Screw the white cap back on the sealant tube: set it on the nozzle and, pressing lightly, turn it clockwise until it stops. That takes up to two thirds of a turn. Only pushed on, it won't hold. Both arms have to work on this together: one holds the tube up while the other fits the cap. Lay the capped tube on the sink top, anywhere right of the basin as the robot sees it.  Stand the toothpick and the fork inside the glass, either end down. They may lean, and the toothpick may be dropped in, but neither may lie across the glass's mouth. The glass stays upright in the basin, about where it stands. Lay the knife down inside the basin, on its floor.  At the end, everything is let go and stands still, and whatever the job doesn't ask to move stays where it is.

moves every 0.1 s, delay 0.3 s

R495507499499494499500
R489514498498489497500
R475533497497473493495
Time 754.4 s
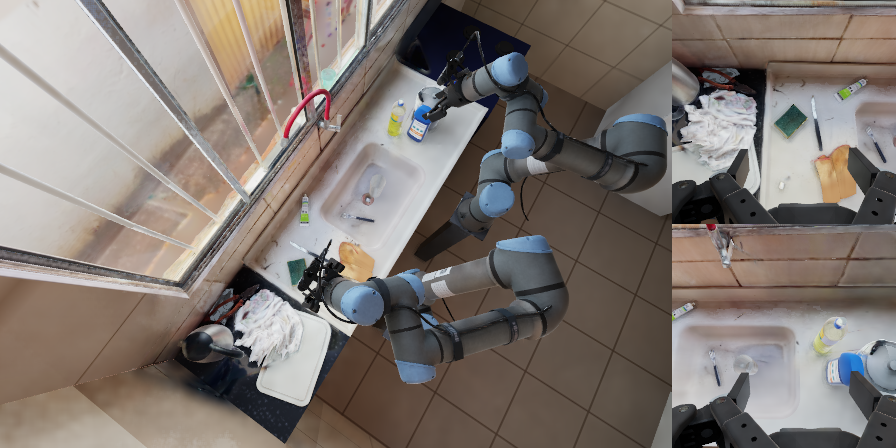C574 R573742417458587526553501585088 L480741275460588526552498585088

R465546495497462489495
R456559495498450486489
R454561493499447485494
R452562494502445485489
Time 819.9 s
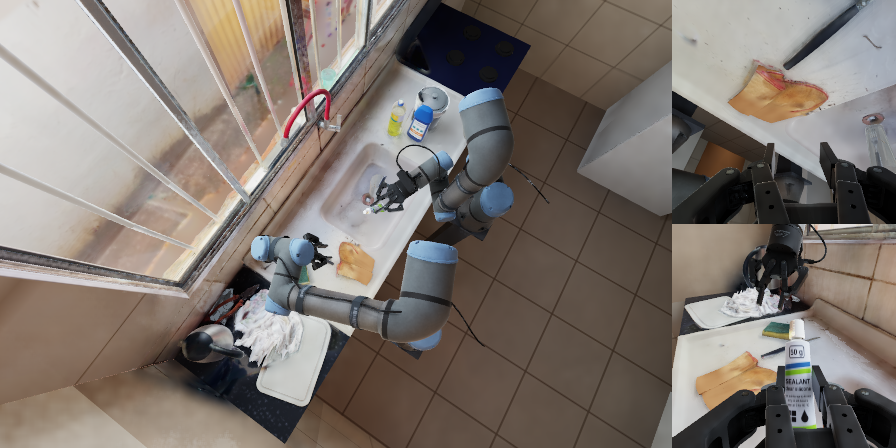C574 R534801353421537452448500586026 L488810307553585502482509598048

R540497569508502487490 L487527502511534528500
R544506565508502487490 L490528502508521516500
R546510564508501487490 L493529501505513509500
R550521558508501486490 L497526501502505503500
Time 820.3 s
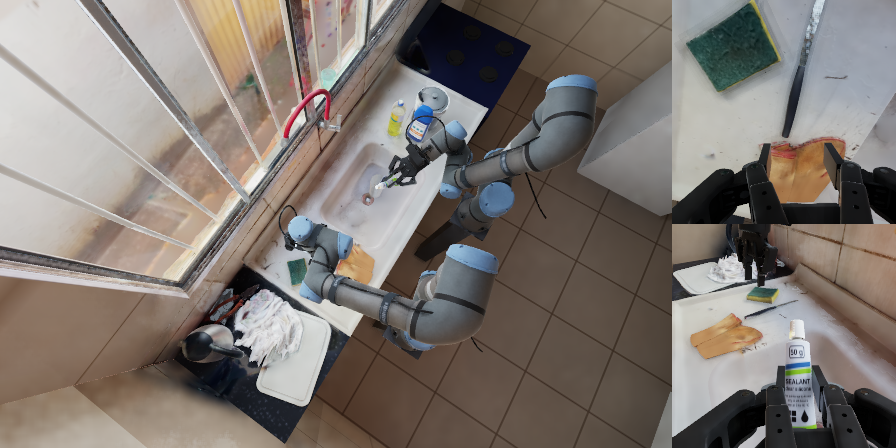C574 R547800375427553457450501586026 L482819307512599495527502596050

R551525554508502486490 L499523500
R554534548508502486490 L500513500
R554538545508502486490 L500506500
R555541542507501487490
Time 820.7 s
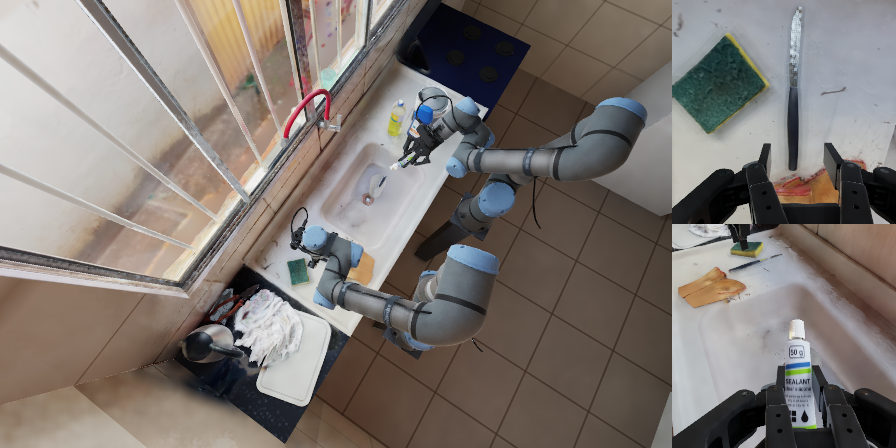C574 R566806400438571465452501588026 L480829308499600500542500591050

R555541542506502488490
R555543541504501492490
R553545540502501495490
R544544532
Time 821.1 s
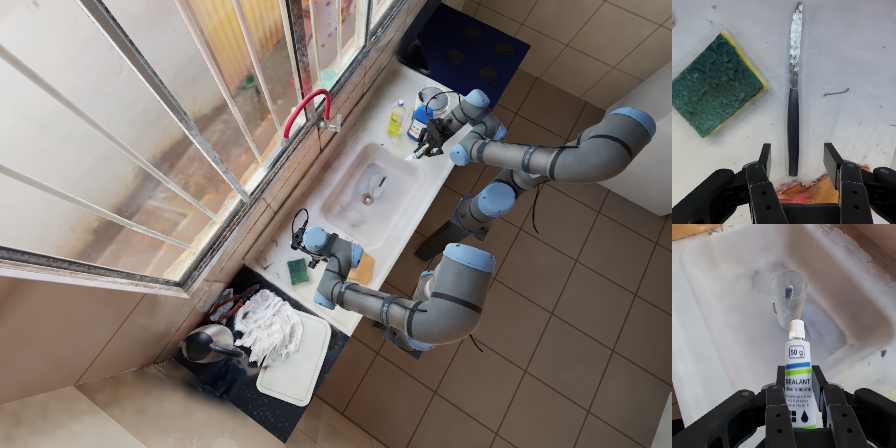C574 R586820415450582473454500589026 L480830308499600500542500591050

R535542526
R519532514
R509524507
R501512501
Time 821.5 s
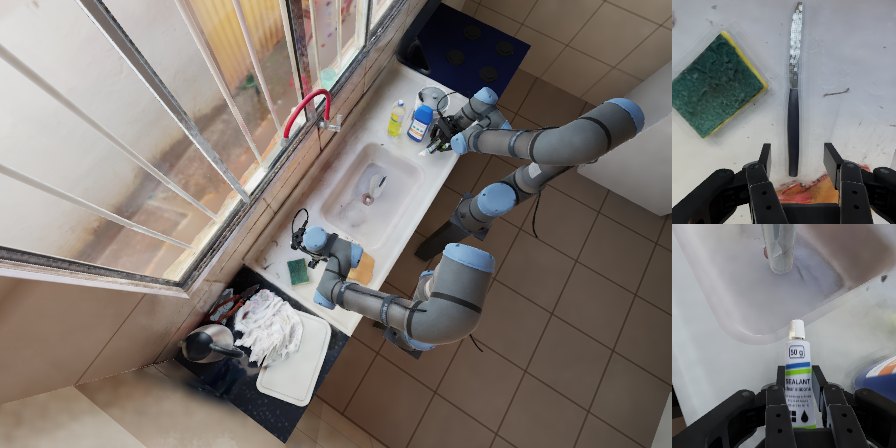C574 R602835427453585475454501589026 L480831308499600500542500591050

R501507500
R501502500500500499519
R501501500500500499519
R501500500500500499519
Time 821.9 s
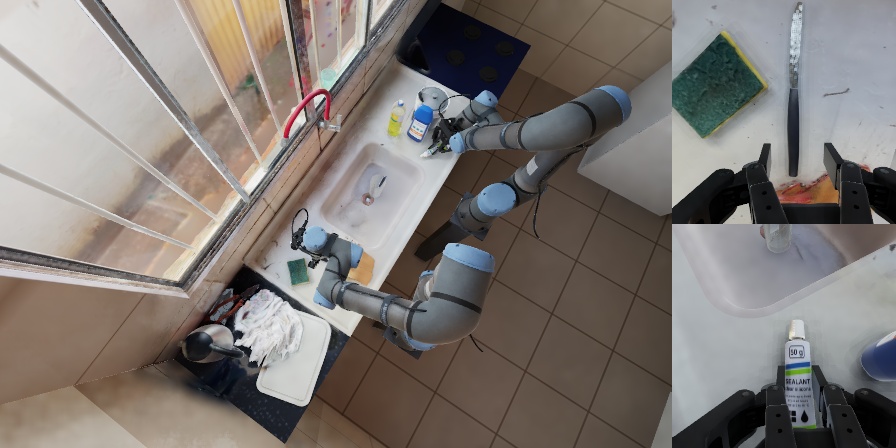C574 R604841429453585475454501589026 L480831308499600500542500591050

R500500499500500500512
hold
hold
hold
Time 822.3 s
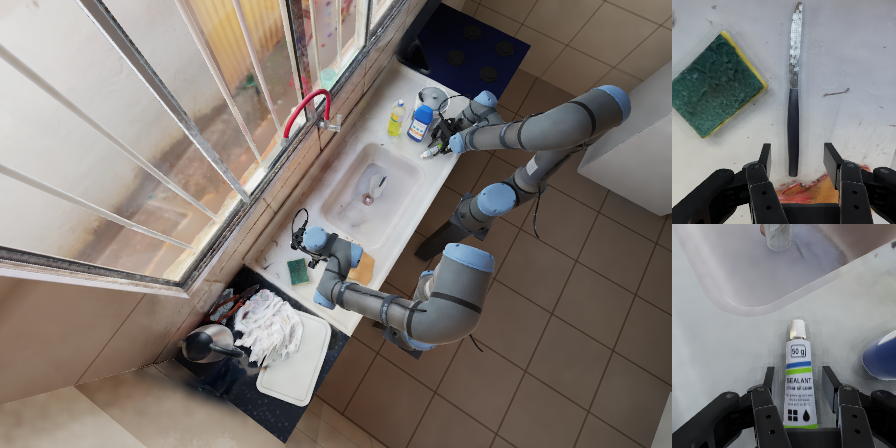C574 R605842429454585475454501589045 L480831308499600500542500591050

hold
R500493500 L500508500
R500486500 L501517499
R501468502 L501530499
R503457502 L502537498
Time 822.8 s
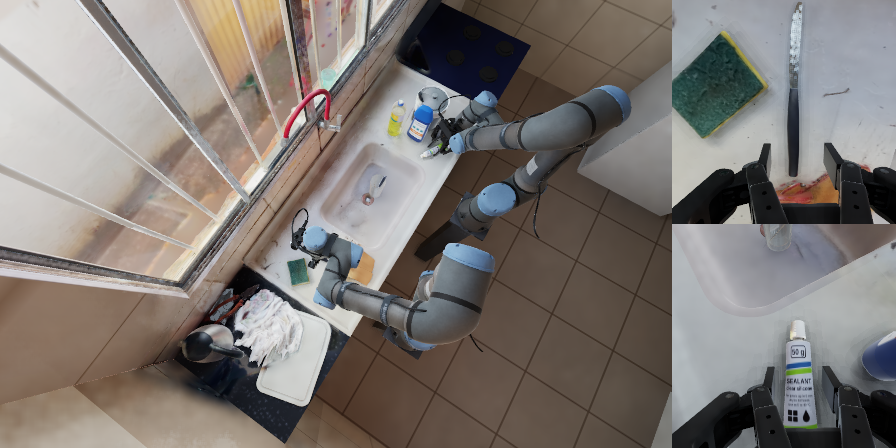C574 R605841429454585475454501589045 L480831308499600500542500591050

R506448504 L501531499
R509449505 L501521499
R508461506 L500508499500500500487
R507472505 L500504499500500499487
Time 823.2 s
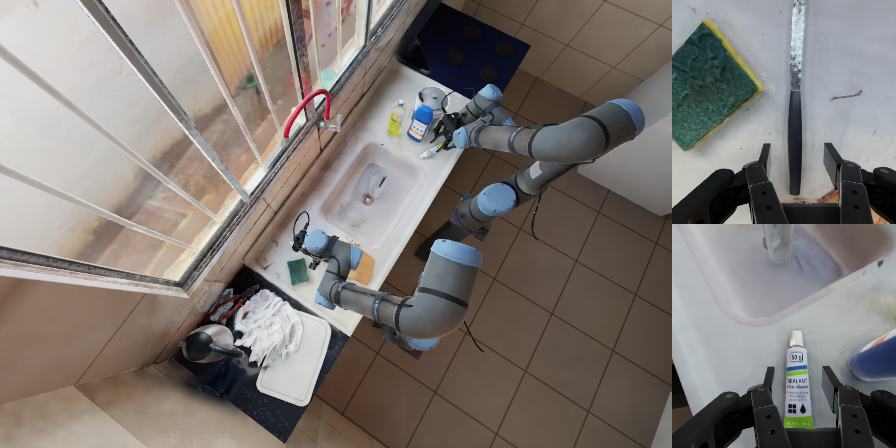C574 R606828429454585475454501589045 L480842308499600500543500590050

R503488502 L500500499500500500471
R502494501 L500500500500500500482
L500500500500500500483
hold
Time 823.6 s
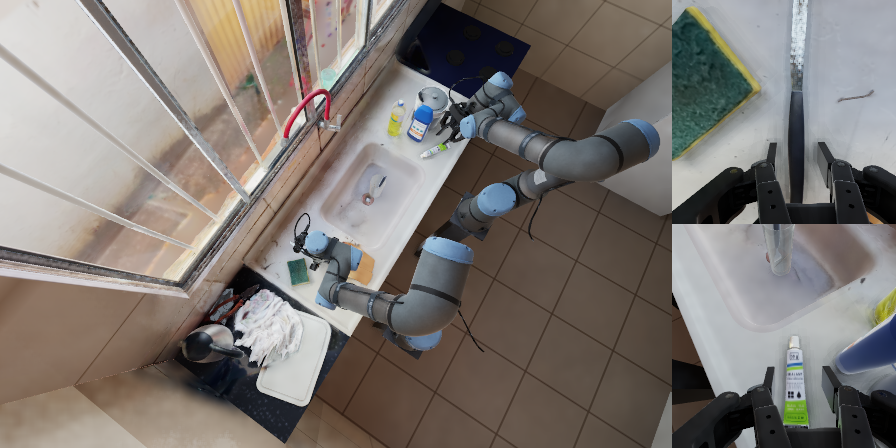C574 R608817431454585475454501589045 L480844308500600500543500590038

hold
hold
hold
hold
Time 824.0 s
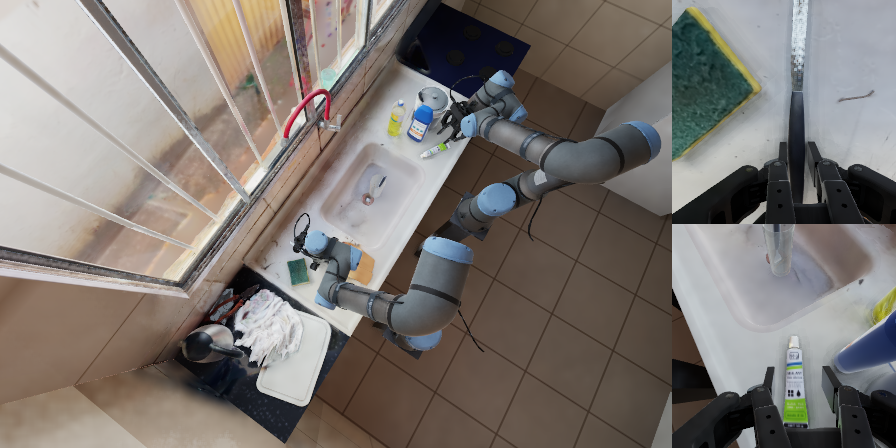C574 R608817431454585475454501589045 L480844308500600500543500590021

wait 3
L500500500500500500480
L500500500500500500480
L500500500500500500480
L500500500500500500485
L500500500500500500485
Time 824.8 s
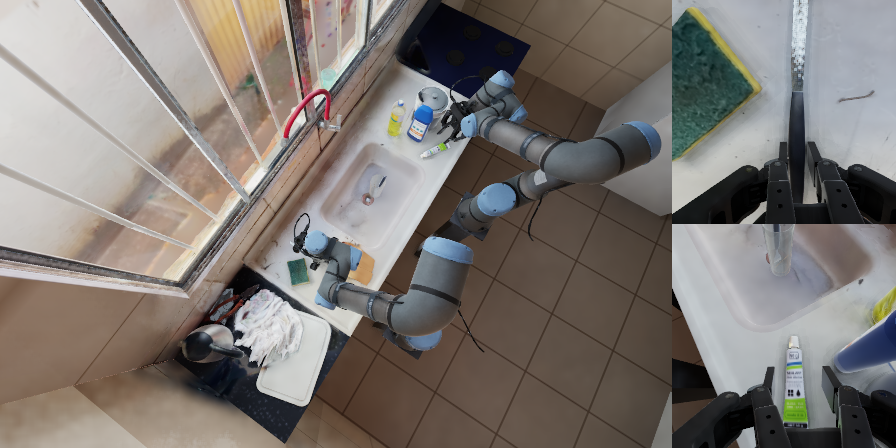C574 R608817431454585475454501589045 L480844308500600500543500590015

L500500500500500500485
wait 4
L500494500
L500487500
L500471500
L499460500
L499462500
L499472500
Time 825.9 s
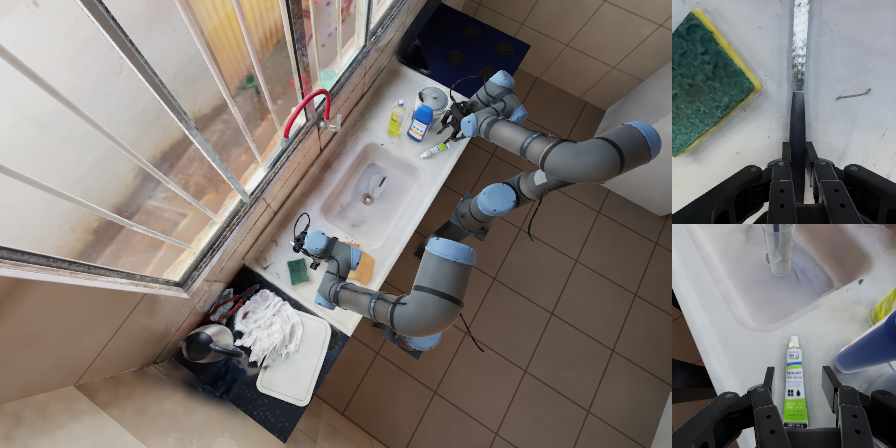C574 R608817431454585475454501589045 L481841307500600499543500590015

L499487500
L499493501
hold
hold
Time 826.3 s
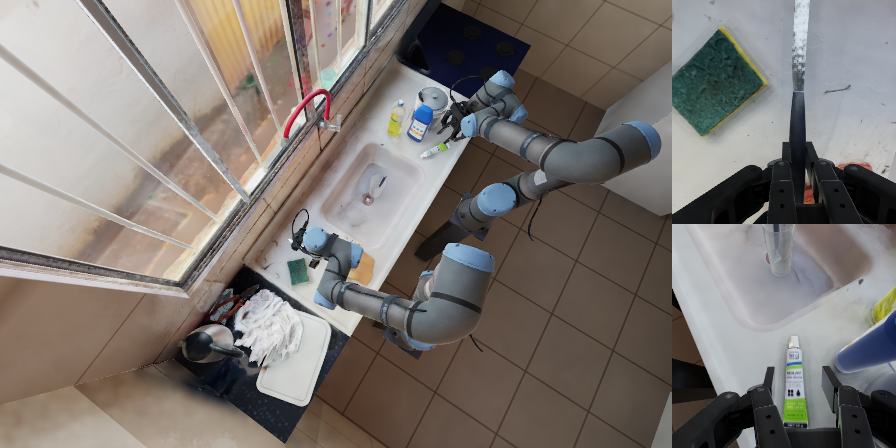C574 R608817431454585475454501589045 L480830307500600500543500590015

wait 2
L507500506
L513500512
L531502528500507500490
L543502539500514500490
L556505550500528500490
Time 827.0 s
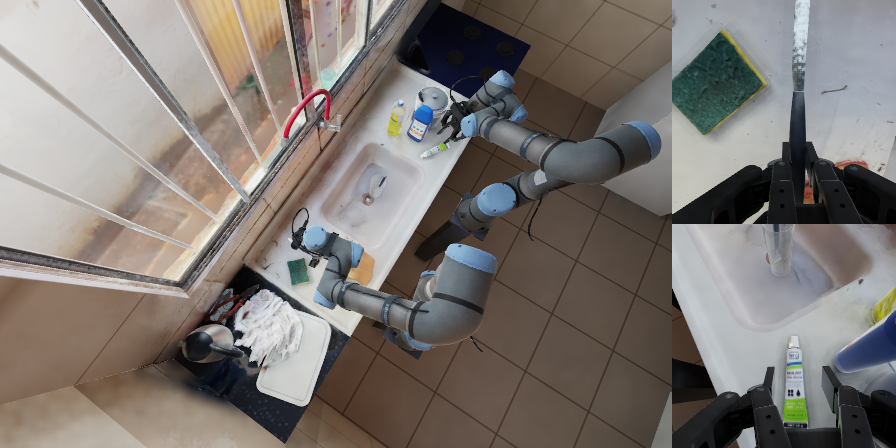C574 R608817431454585475454501589045 L482829309500600500543500590015

L558505552500536500490
L559510554500542500490
L559513553500543500490
L554527549500537500490
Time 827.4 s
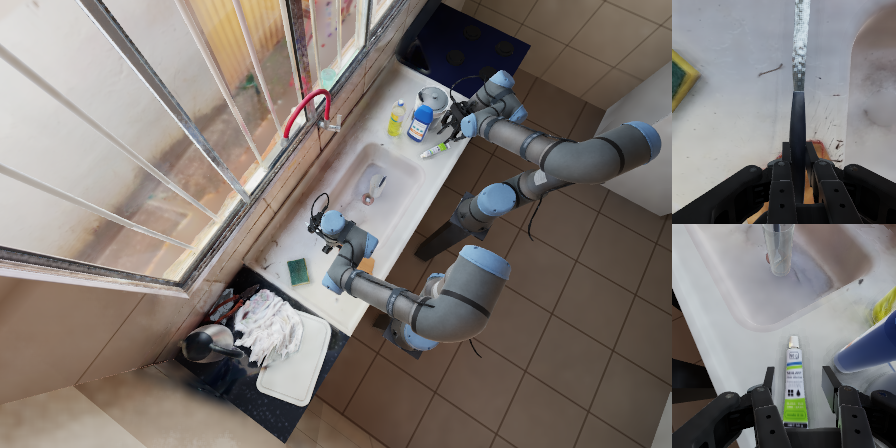C574 R608817431454585475454501589045 L500831325500600500567500575015

L550539545500530500490
L538558535500517500490
L530567527500509500490
L519567516
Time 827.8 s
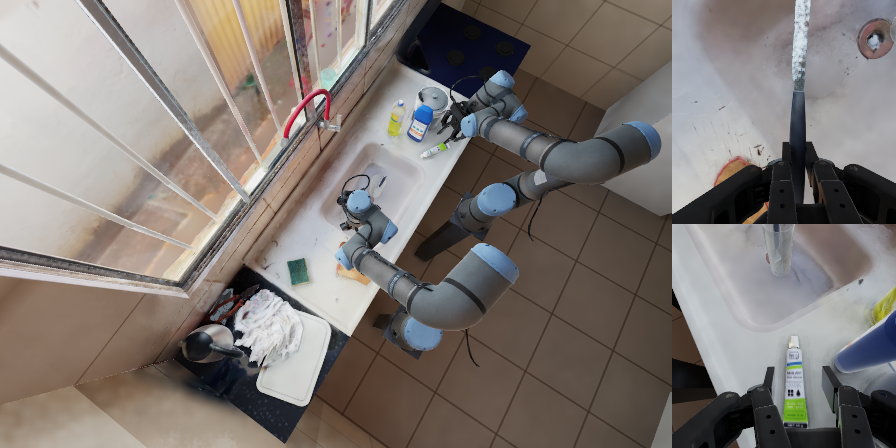C574 R608817431454585475454501589045 L519839343500600500593500537015

L514559511
L507541505
L504528502
L501512500
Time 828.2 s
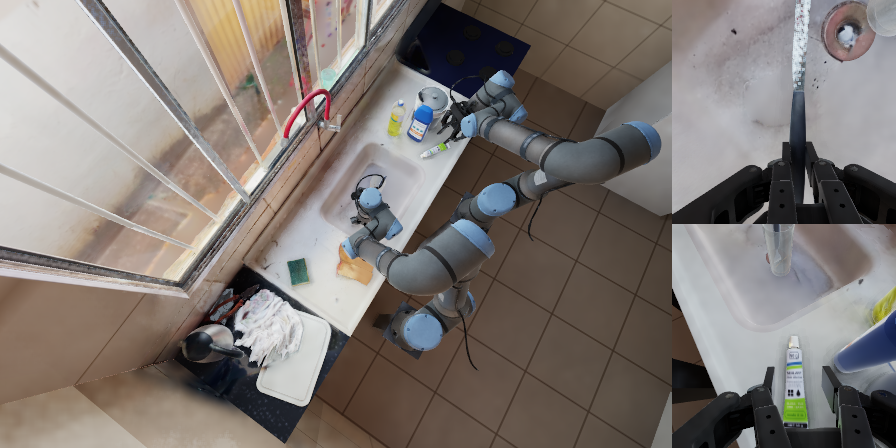C574 R608817431454585475454501589045 L528861351500600500596500529015

L501506499
L501501499500500500522
L501501499500500500522
L501501500500500500522
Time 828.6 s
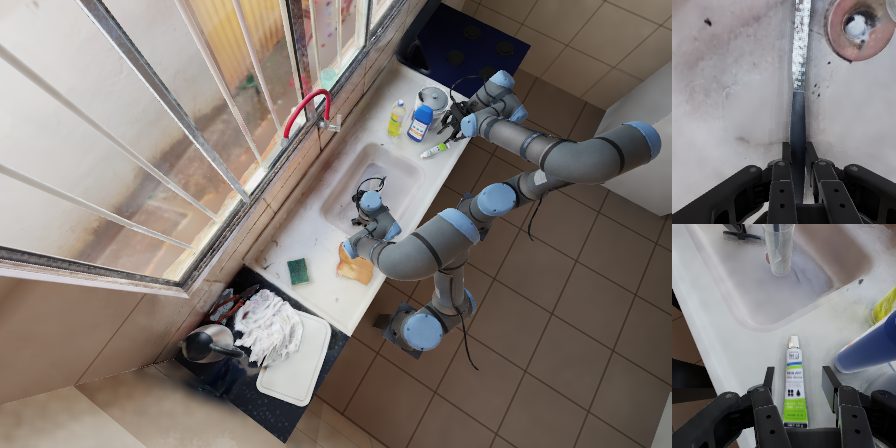C574 R608817431454585475454501589045 L529868351500600500596500529015

L500500500500500500513
hold
hold
hold
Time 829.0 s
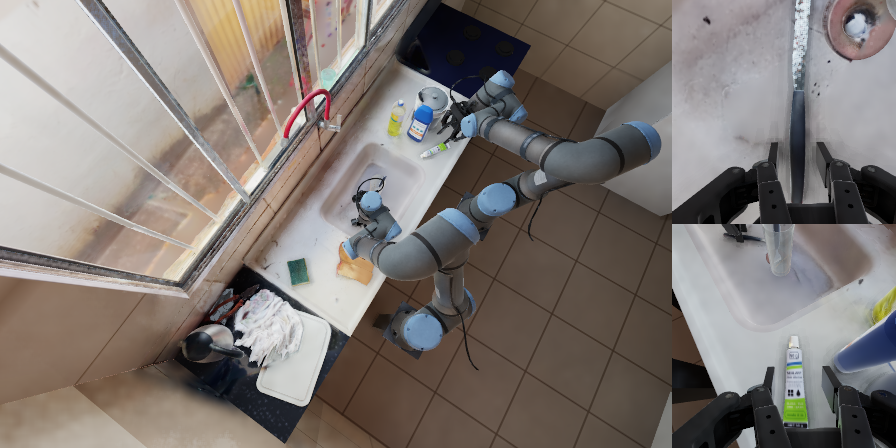C574 R608817431454585475454501589045 L529868351500600500596500529037

L500491500
L500483500
L500463500
L499451501
L499440501
L499440501
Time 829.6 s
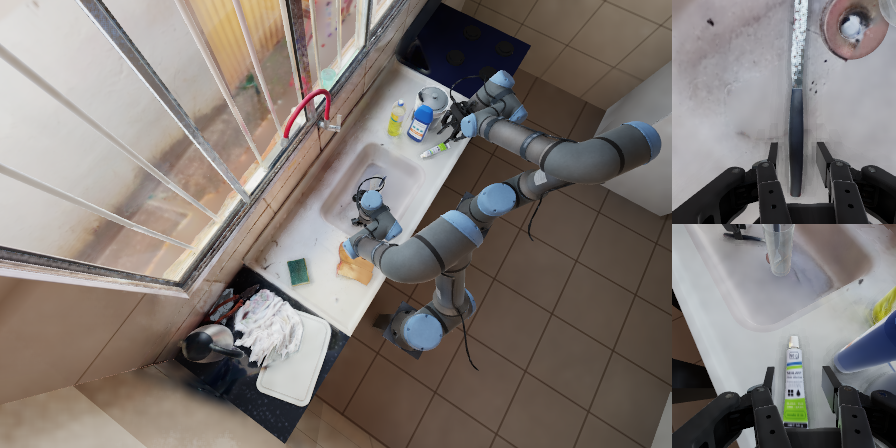C574 R608817431454585475454501589045 L529864351500600500596500529037

L500440501
L499440501
L499454501
L500465500
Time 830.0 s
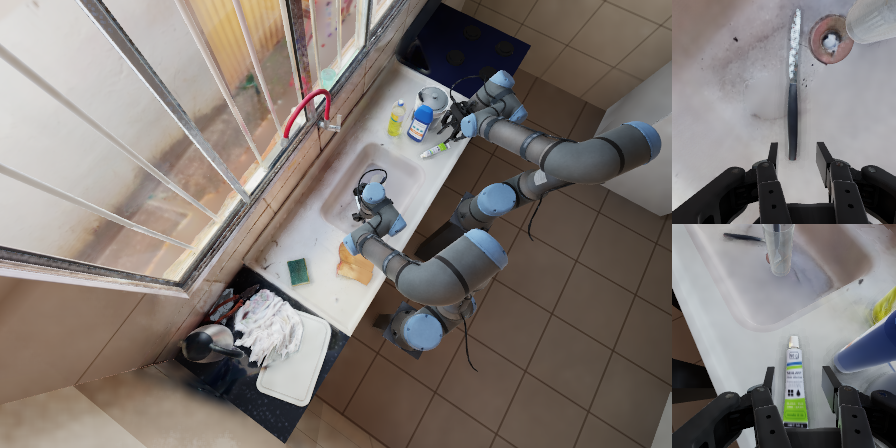C574 R608817431454585475454501589045 L529842351500600500596500529037

L500484500
L500492500
hold
hold
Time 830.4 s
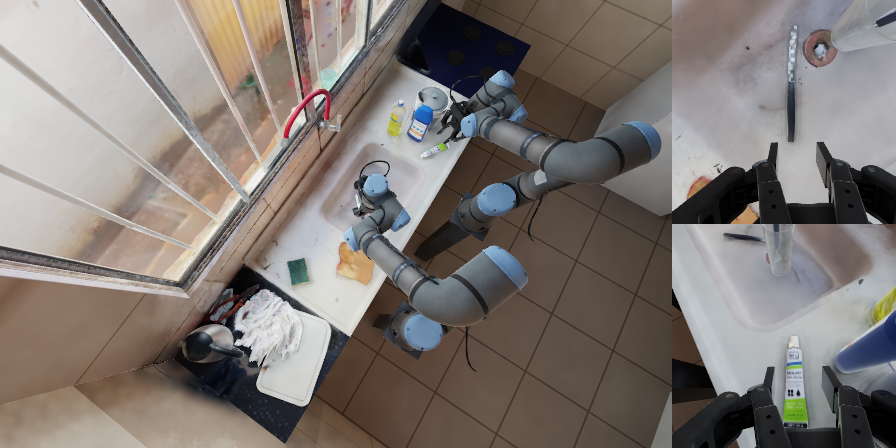C574 R608817431454585475454501589045 L529828351500600500596500529037

hold
hold
hold
hold
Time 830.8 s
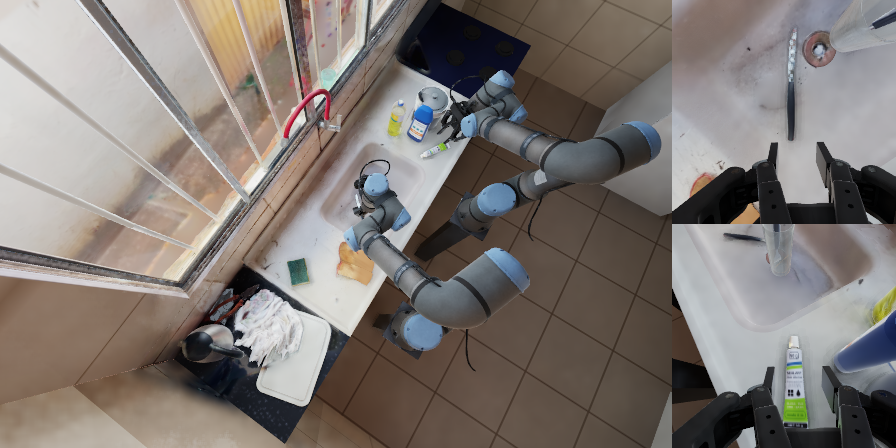C574 R608817431454585475454501589045 L529828351500600500596500529037

hold
hold
hold
hold
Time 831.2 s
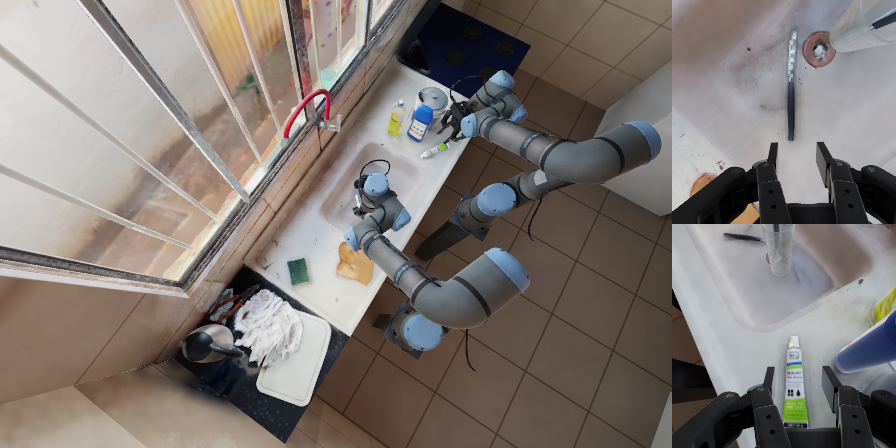C574 R608817431454585475454501589045 L529828351500600500596500529037

hold
hold
hold
hold
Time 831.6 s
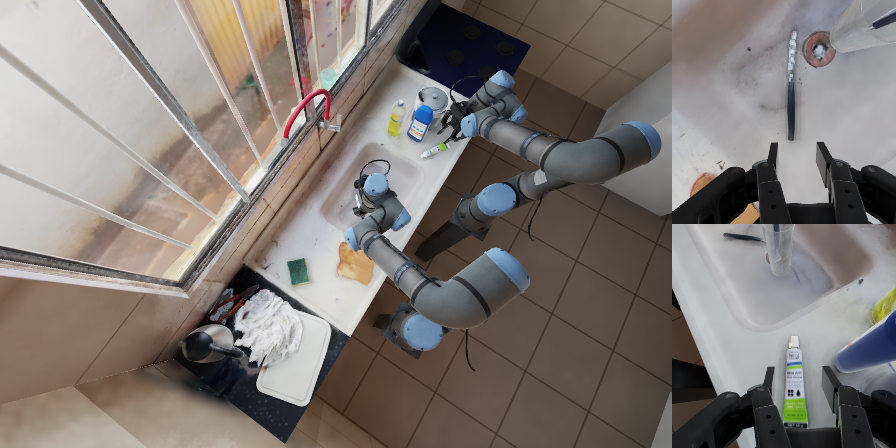C574 R608817431454585475454501589045 L529828351500600500596500529037

done
